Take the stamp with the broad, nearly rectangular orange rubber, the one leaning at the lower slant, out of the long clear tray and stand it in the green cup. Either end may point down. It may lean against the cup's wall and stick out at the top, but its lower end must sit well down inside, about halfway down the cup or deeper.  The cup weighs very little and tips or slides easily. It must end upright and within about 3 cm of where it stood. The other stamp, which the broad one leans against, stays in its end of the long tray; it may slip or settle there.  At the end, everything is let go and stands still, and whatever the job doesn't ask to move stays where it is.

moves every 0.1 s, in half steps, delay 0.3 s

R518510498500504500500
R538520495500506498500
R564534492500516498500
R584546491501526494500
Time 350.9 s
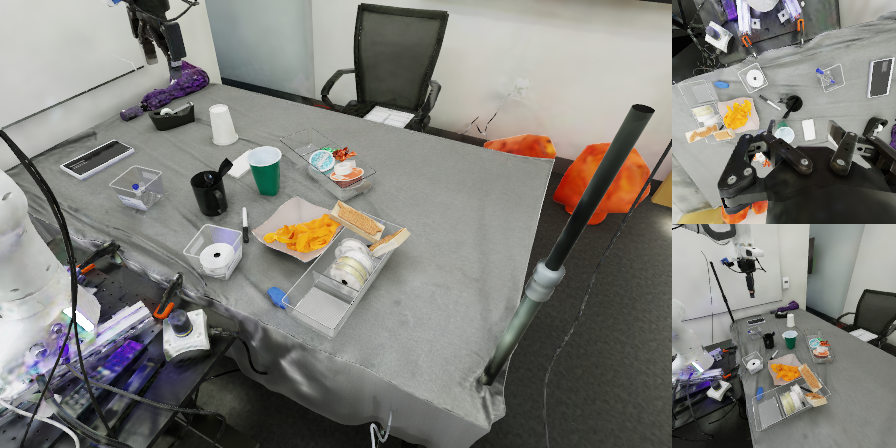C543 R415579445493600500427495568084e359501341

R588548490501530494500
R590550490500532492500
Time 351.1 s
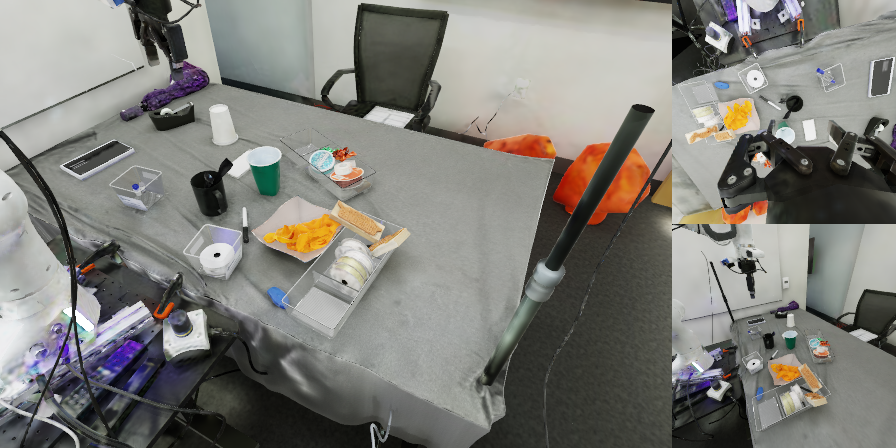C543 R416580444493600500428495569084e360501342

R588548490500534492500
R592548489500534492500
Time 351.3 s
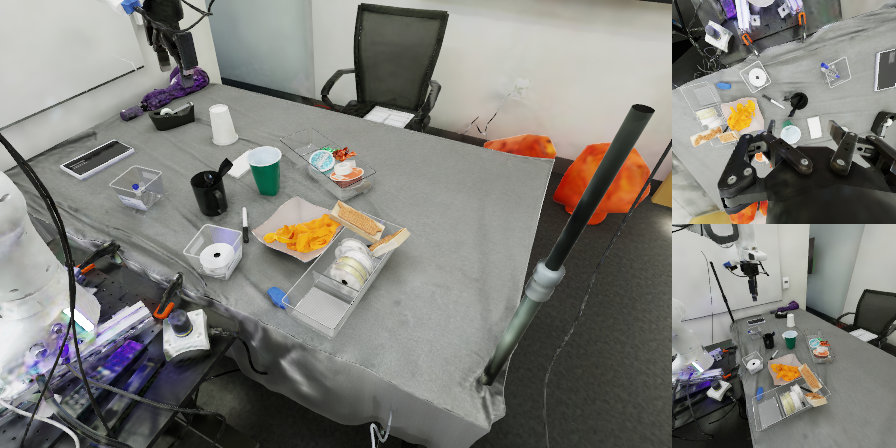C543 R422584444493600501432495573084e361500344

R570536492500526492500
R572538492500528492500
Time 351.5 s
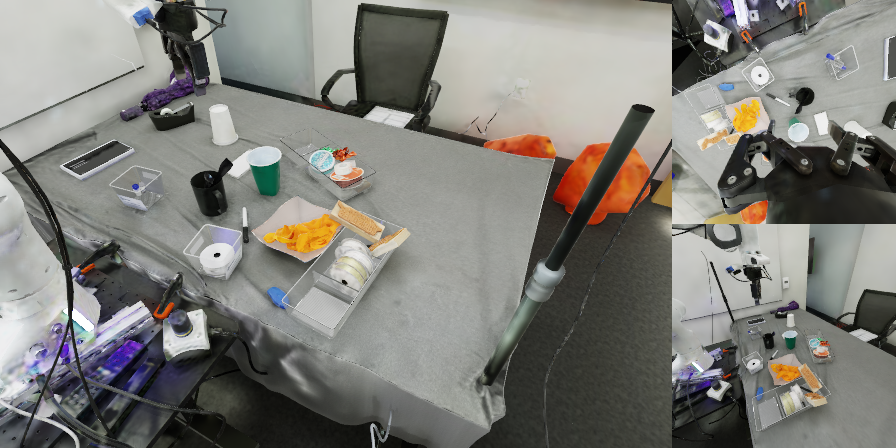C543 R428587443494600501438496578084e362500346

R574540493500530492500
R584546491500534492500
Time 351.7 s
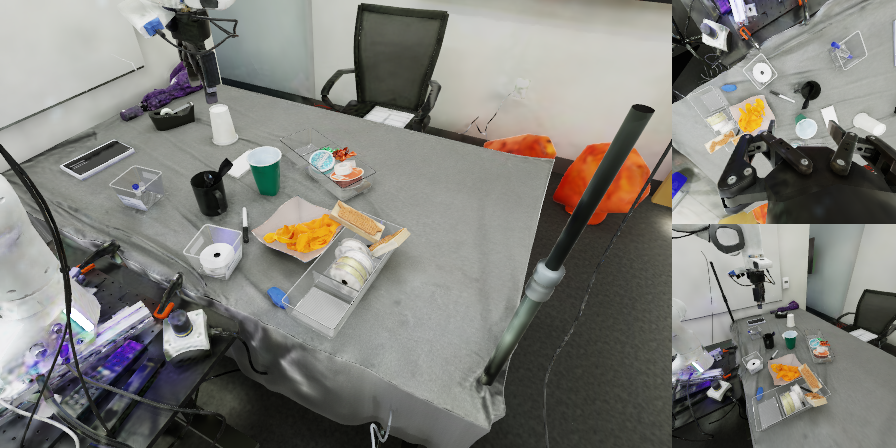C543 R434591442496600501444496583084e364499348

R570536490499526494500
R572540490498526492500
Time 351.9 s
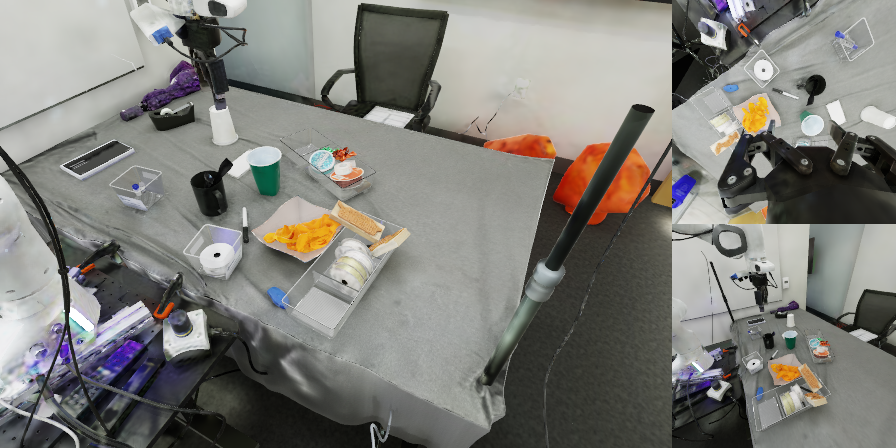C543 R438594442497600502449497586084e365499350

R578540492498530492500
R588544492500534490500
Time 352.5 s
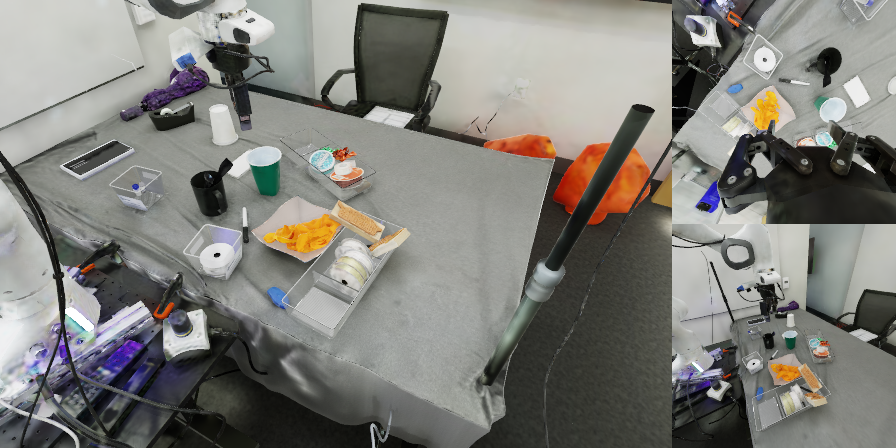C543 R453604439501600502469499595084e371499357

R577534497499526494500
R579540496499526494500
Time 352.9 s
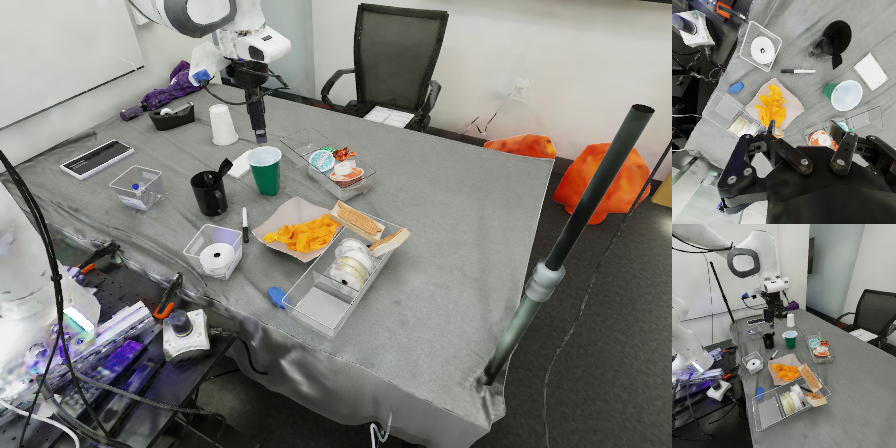C543 R462610437503600501482499598084e376500362

R575538497498526492500
R577542497498526492500
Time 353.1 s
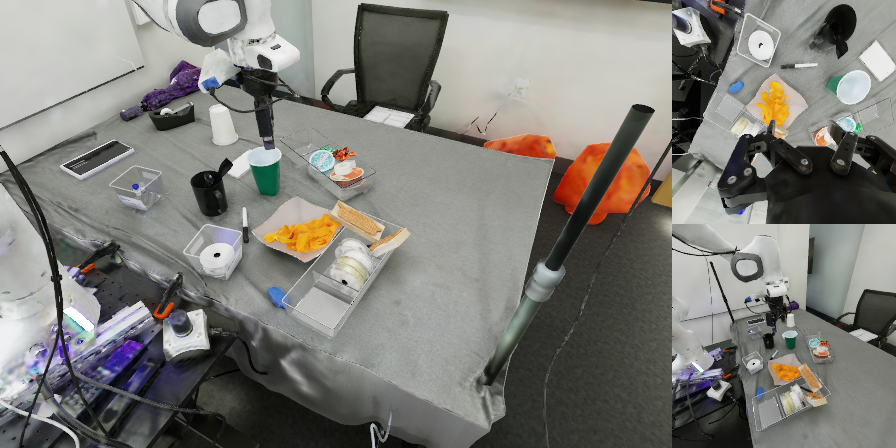C543 R466613437504600501488500599084e379500365

R582546498498528492500
R589552496498532492500
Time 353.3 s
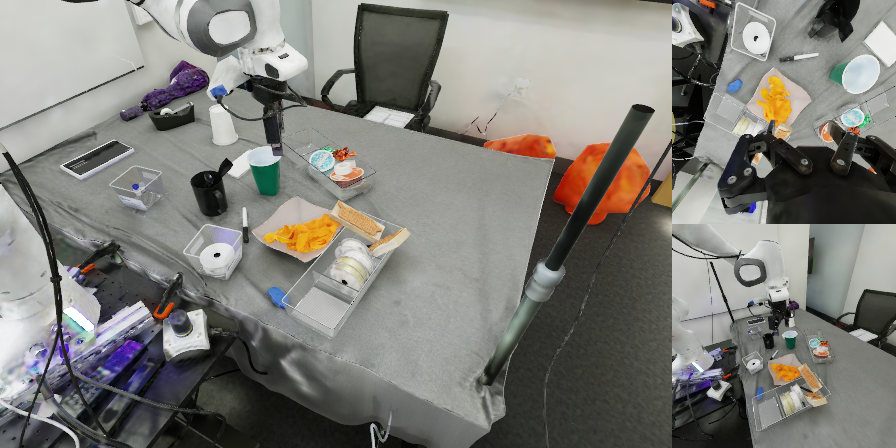C543 R470616436506600501494499600084e381501367

R573542496499526494500
R575548497498526492500
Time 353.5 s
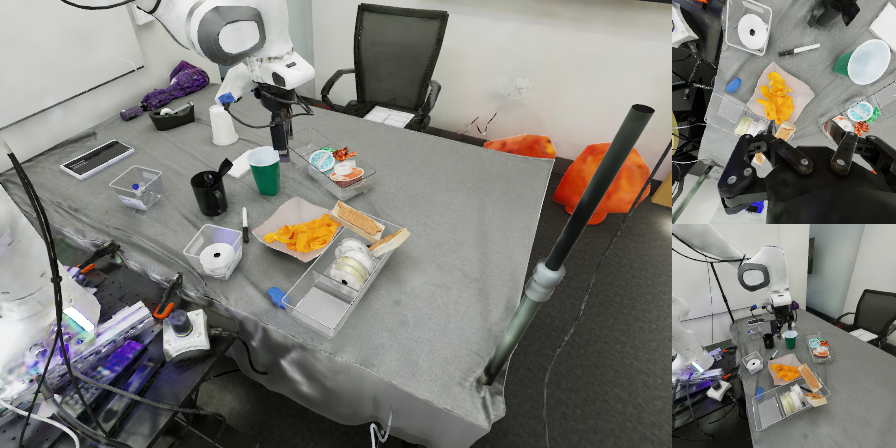C543 R475620436507600500502500600084e385502370

R577552497498530492500
R577554497498530492500
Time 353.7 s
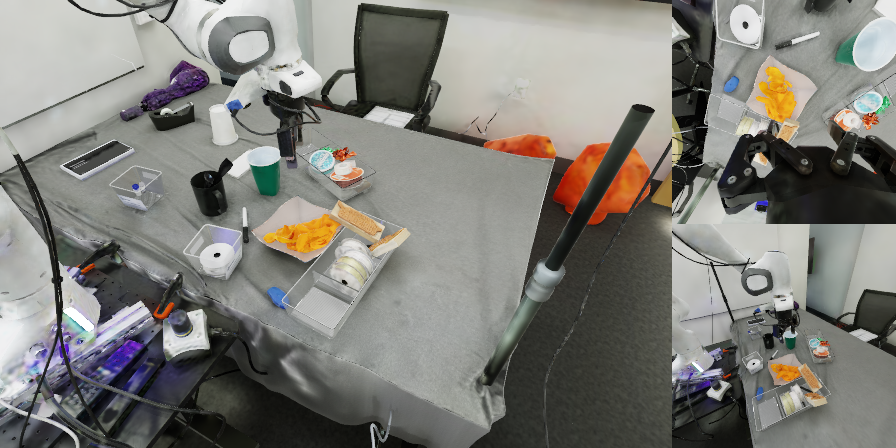C543 R480624435508600499509500600084e389504373

R575560497498530492500
R569558497498526492500
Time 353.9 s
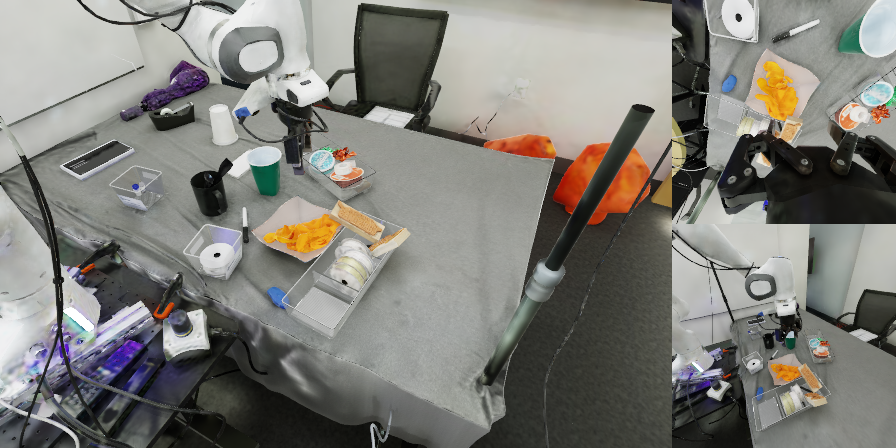C543 R484628434509600499516500599084e392506376

R561552498500524492500
R549536501501518494500
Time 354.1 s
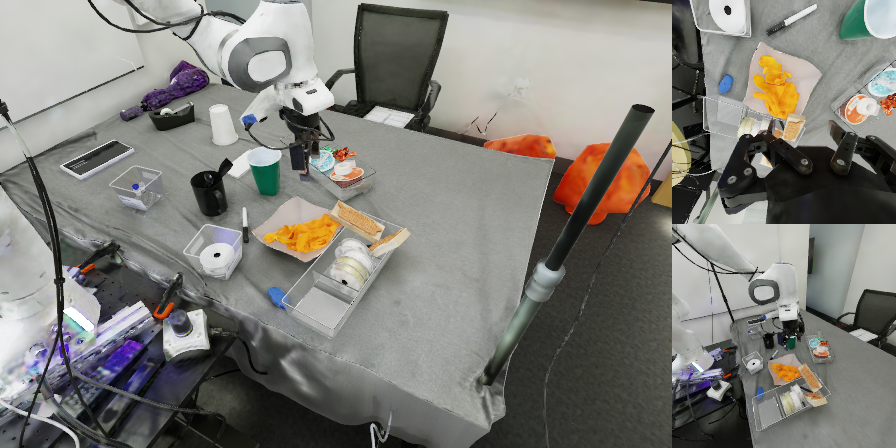C543 R488632434510599498523500597084e395508379

R542528503501512494500
R535522502501508496500
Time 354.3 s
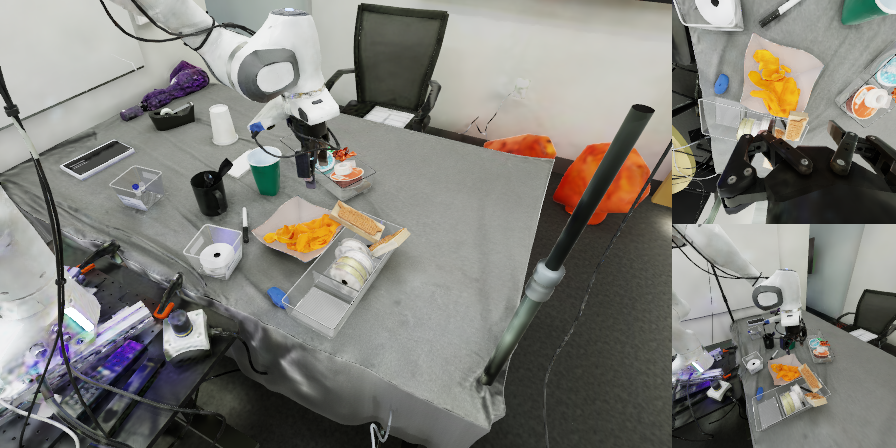C543 R491637433511599497529500596084e398510381

R531518503501508496500
R529518502502506498500
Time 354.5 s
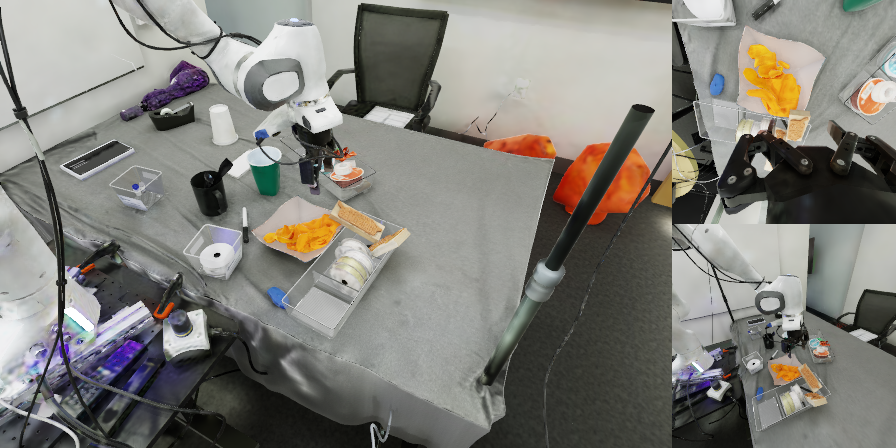C543 R494640433512599496533500594084e401512383

R527516502502506498500
R525516502
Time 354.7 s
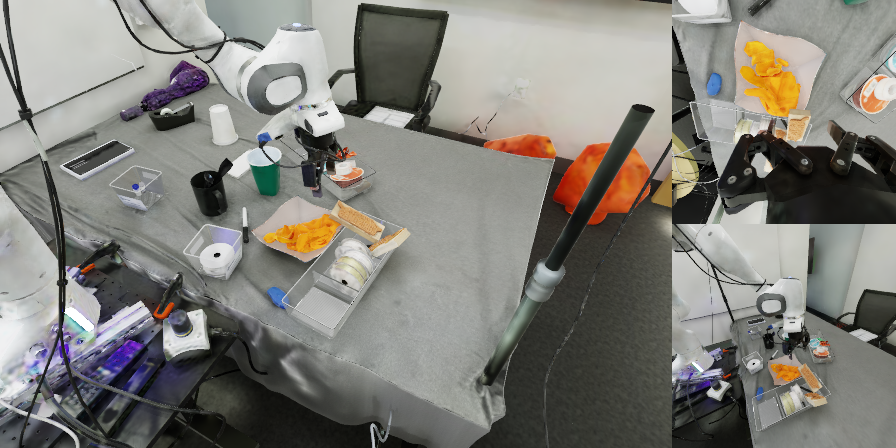C543 R495642433512599496534500594084e402513385

R524516505
R522516505
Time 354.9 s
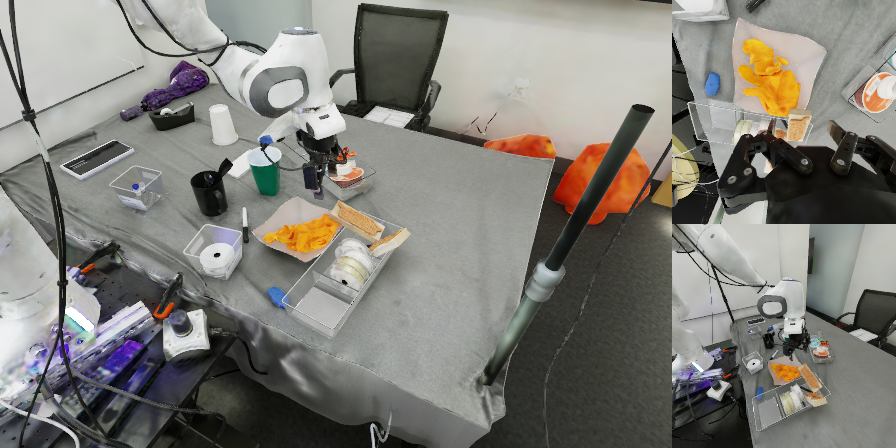C543 R496644432512599495535500594084e403514385

R520512506
R518506506
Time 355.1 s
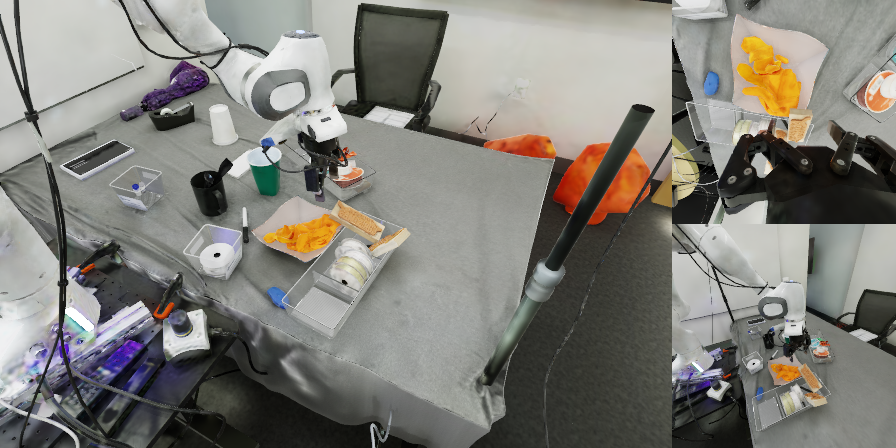C543 R496645432512599495535500594084e404514386

R518500506
R516498507
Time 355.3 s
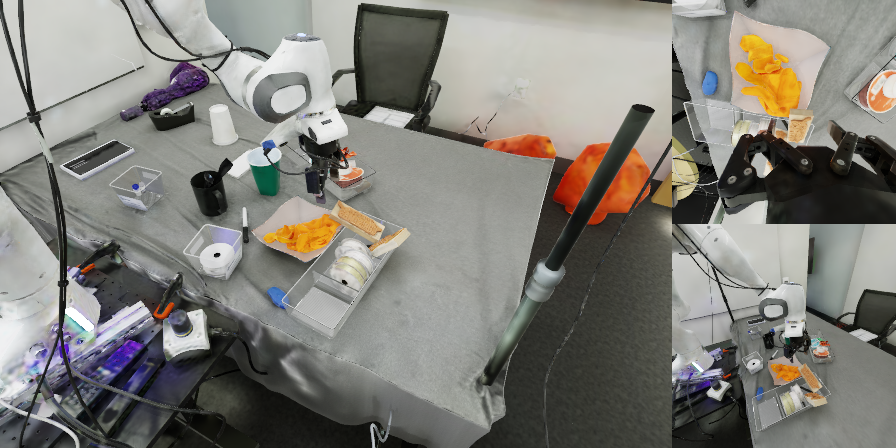C543 R497646432512599495535501594084e404515386

R516498507
R513498505
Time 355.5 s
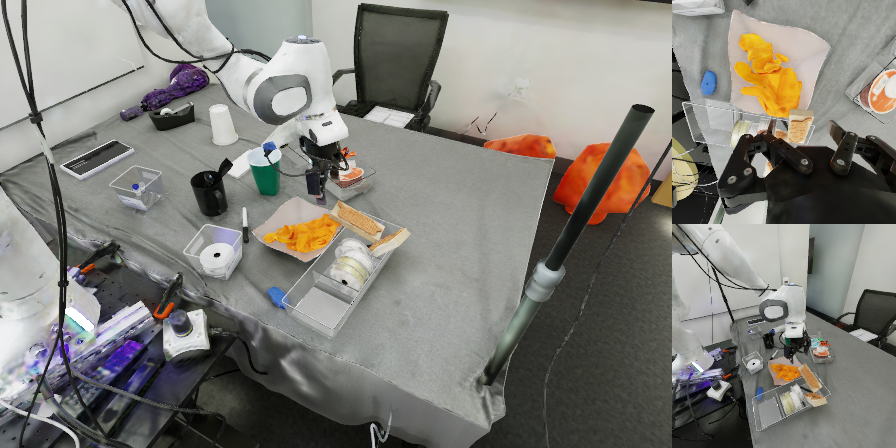C543 R497647432512599495535501594084e405515387

R507500505
R503502503
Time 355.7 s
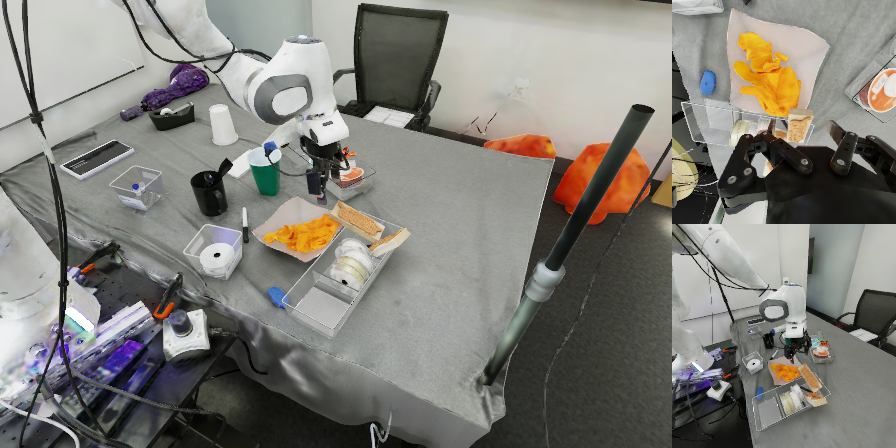C543 R498647432513599495536500593084e405515387

hold
hold
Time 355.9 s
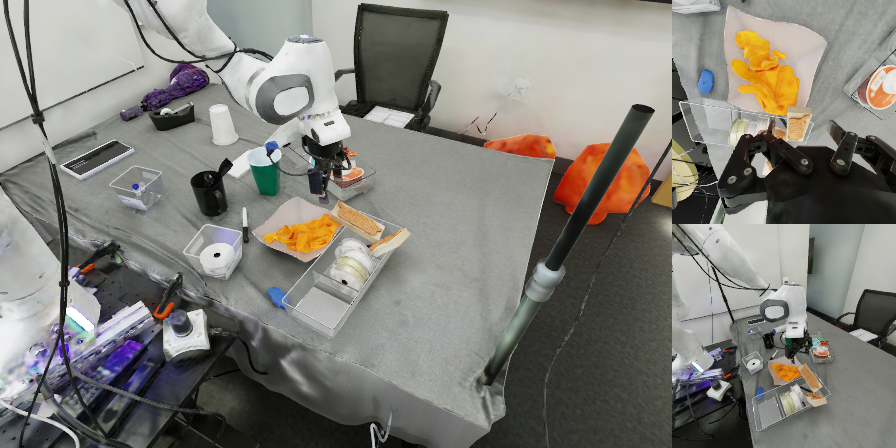C543 R499646432513599496536499593084e405516387

hold
hold
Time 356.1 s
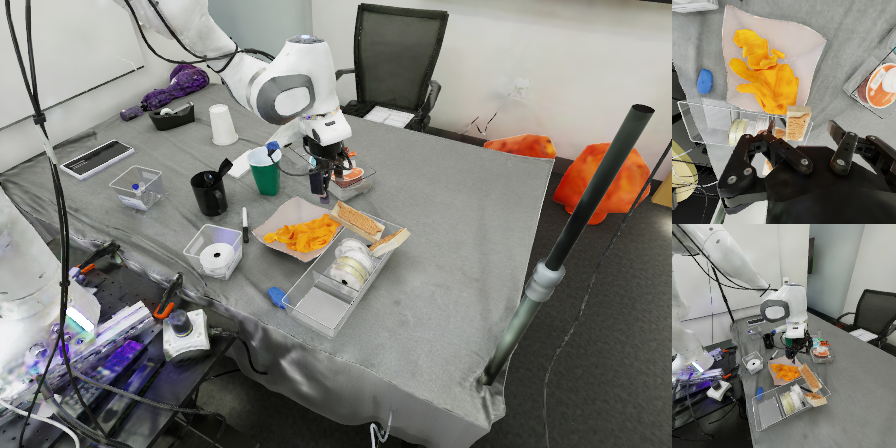C543 R499647433513599496537499593084e406516387

hold
hold
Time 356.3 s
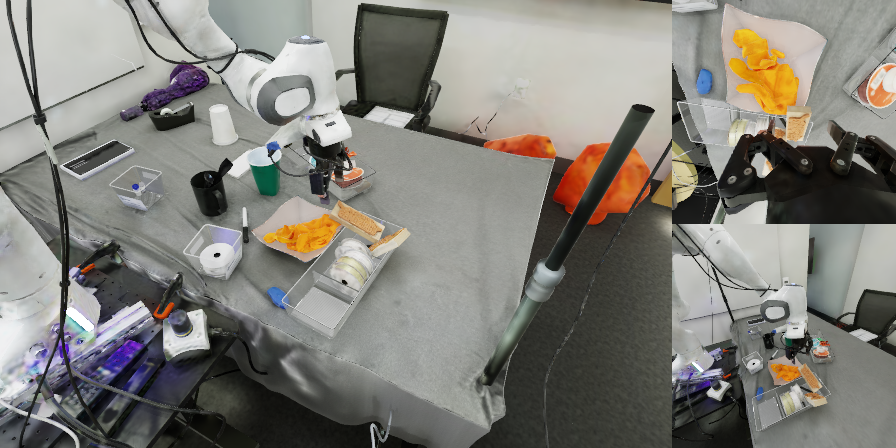C543 R499647433513599496537499593084e406516387

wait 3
R503516497
R505532495
R507552494502500498500
R509562494
R505552495502500500500
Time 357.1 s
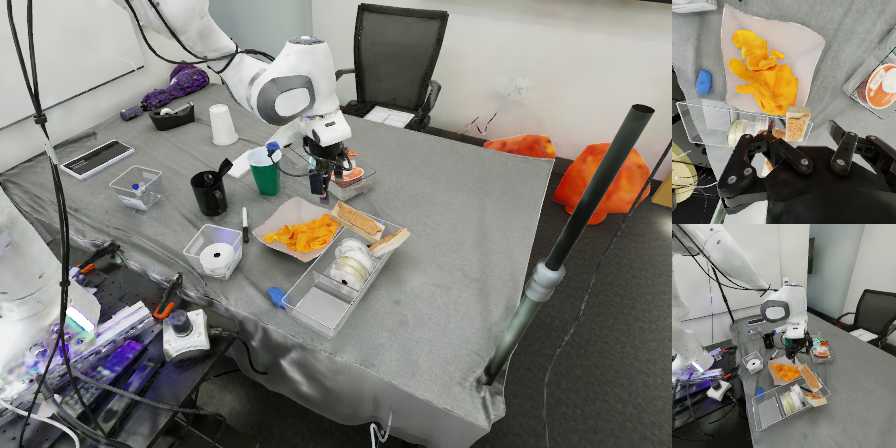C543 R499647433513599496537499593084e406516387

R503546497
R506536499
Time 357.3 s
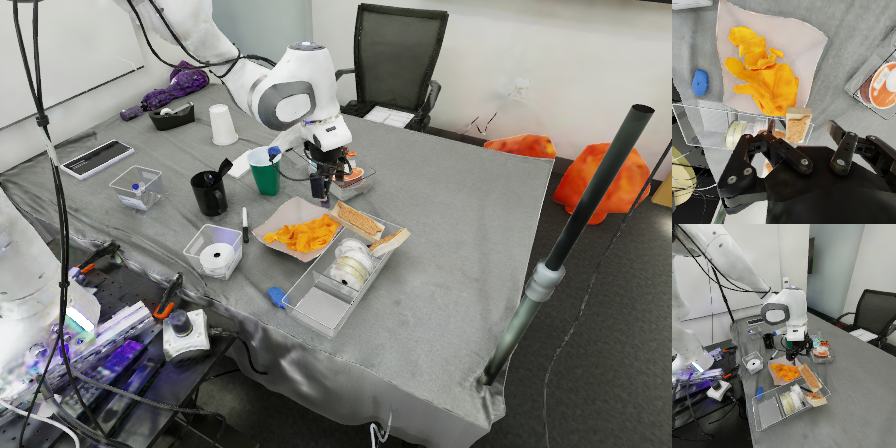C543 R500650433514599497537498593084e407518388

R506530499502496500500
R506522501
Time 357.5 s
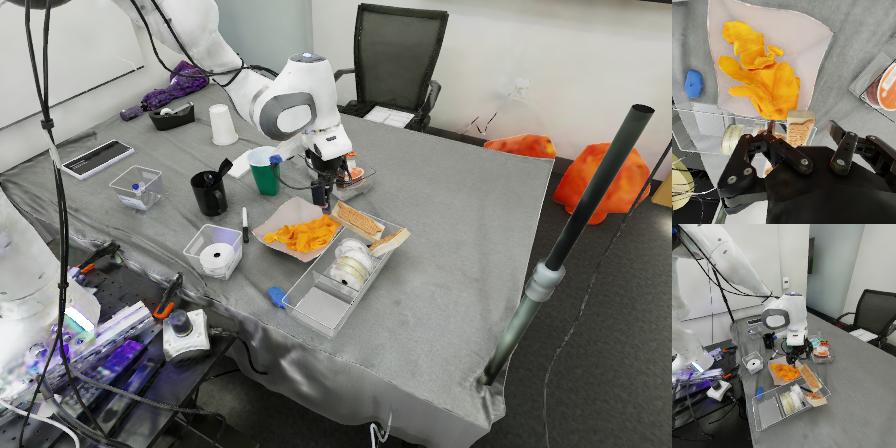C543 R500655432514599497538498592084e409520389

R506520501
R506518501
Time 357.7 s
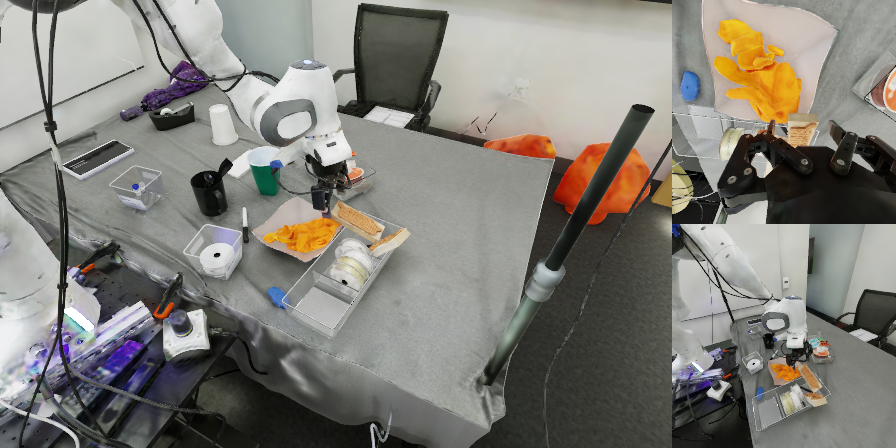C543 R500658432514599497539497592084e410521390

R506518501
R506516501
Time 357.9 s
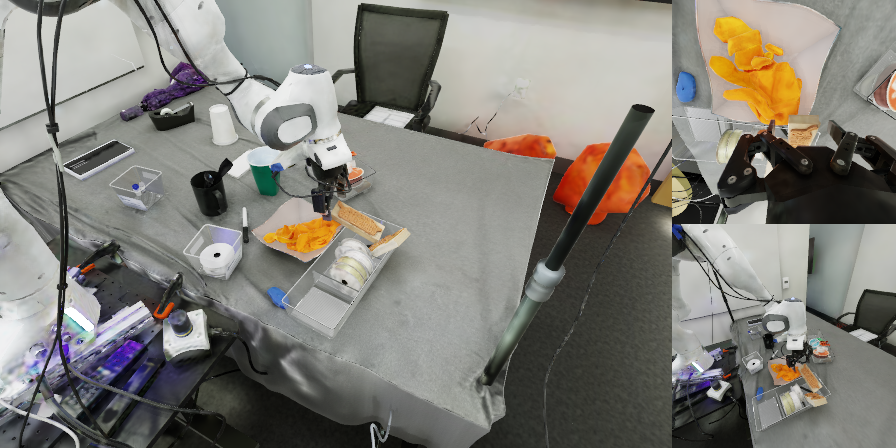C543 R501659432514599498539497592084e411522390

R506518501
R506518501
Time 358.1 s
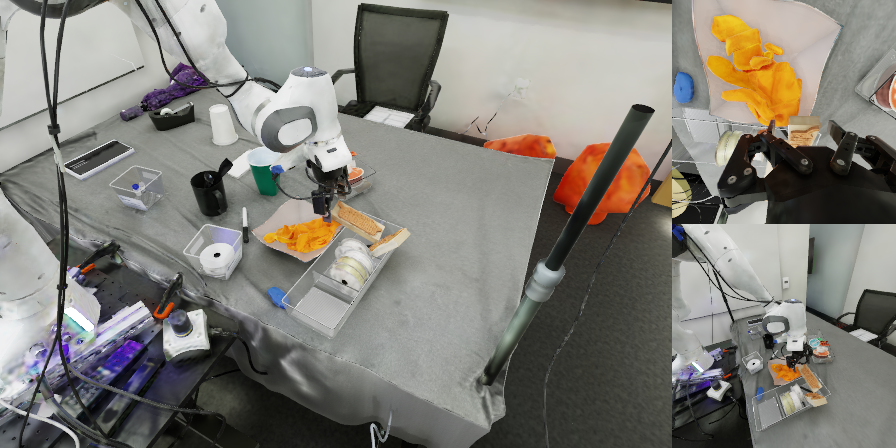C543 R501660432514599498539497592084e412522391

R506514501500494500460
R504510499500494500460
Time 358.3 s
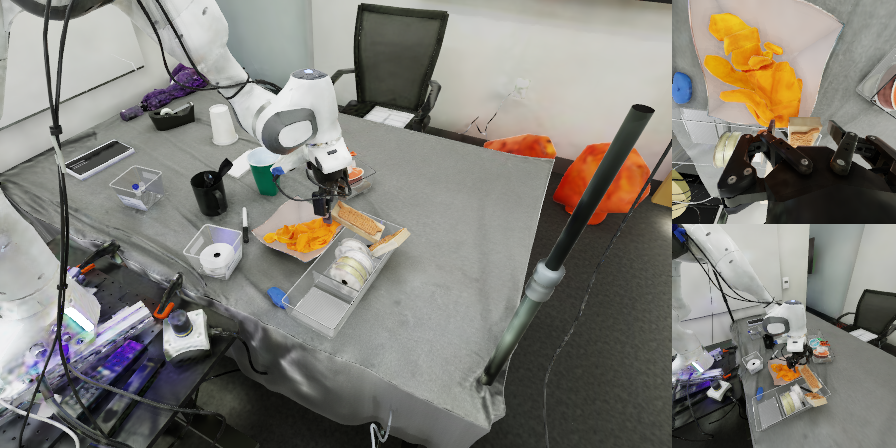C543 R501661432514599498539497592084e412523391

R504506499500494500460
R504504499500494500460
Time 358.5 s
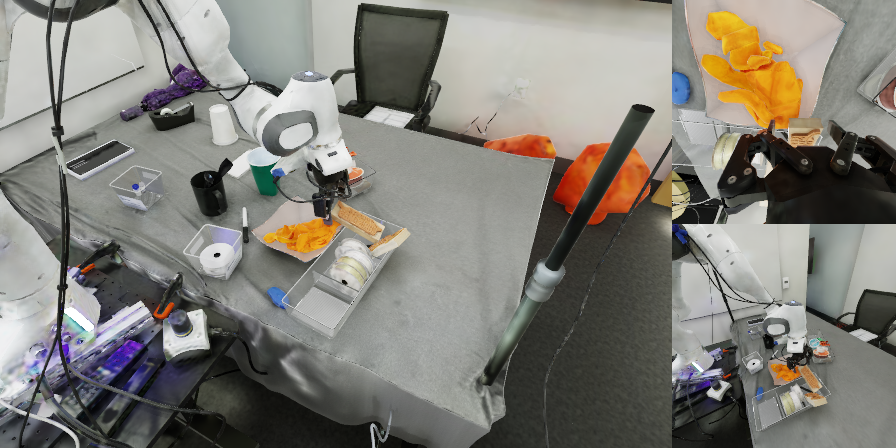C543 R501662432514599498539496592082e413523391

R502502502500494500460
R502504500498494500460
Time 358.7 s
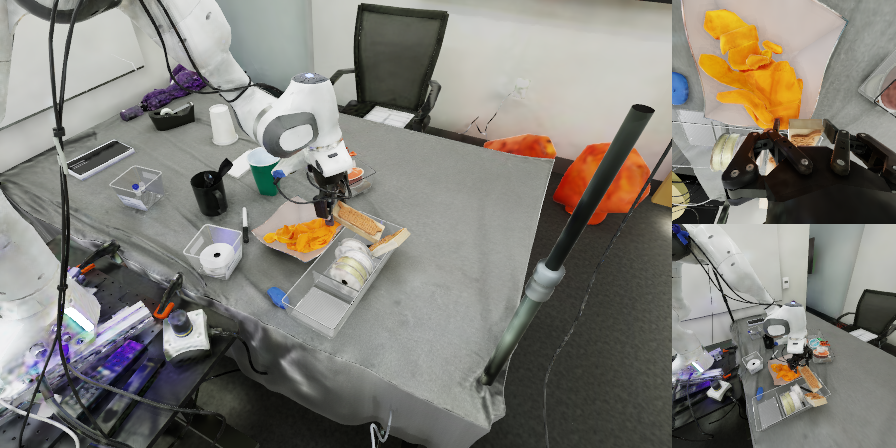C543 R501663432514599498540496592066e413524392

R502504500498494500460
R502504500498496500460
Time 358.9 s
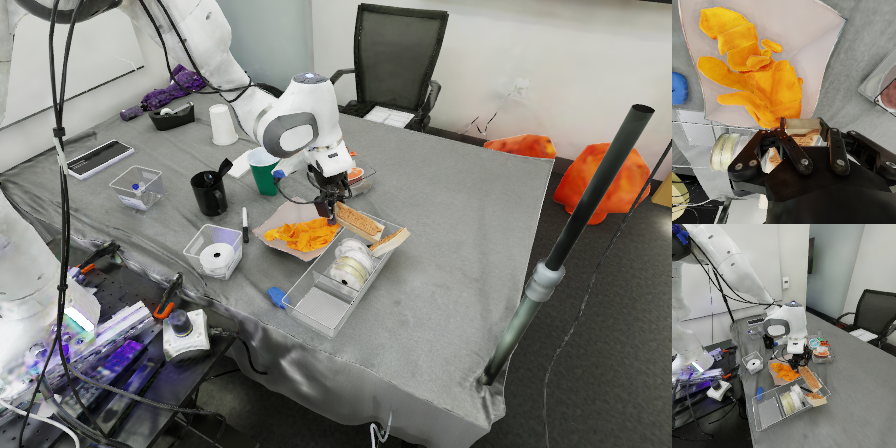C543 R501663432514599498540496592053e413524392

hold
hold
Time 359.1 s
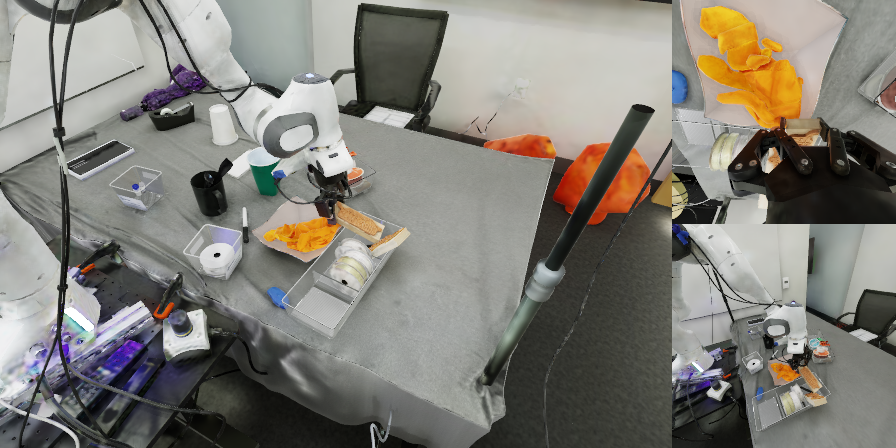C543 R501663432514599498538496592053e413524392

hold
hold
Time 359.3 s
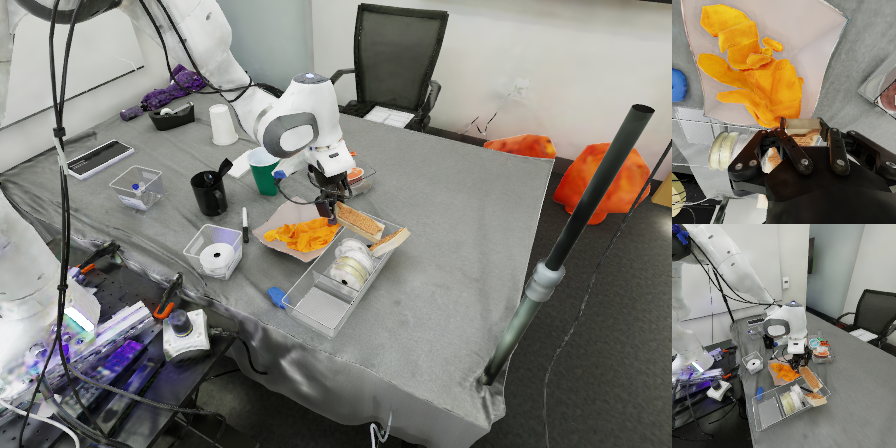C543 R502663432514599498538496593053e413524392

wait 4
R496486499
R493470497
